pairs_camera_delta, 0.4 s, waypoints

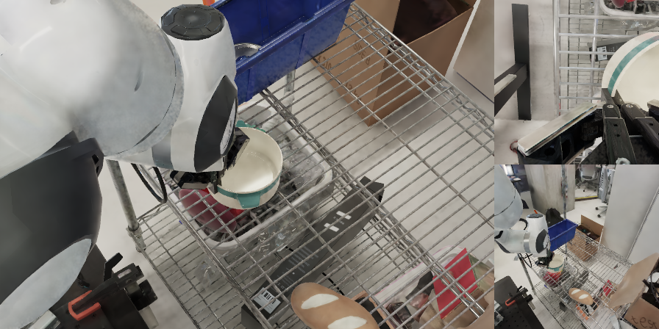R -51 29 977, 2 54 84, 76 -55 33, 3. Camera 892, 0 -53 -85

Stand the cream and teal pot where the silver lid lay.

position x=+9 y=-12 z=+13 rotation rx=+1.7 ry=+0.3 rz=-0.6 grip=-3
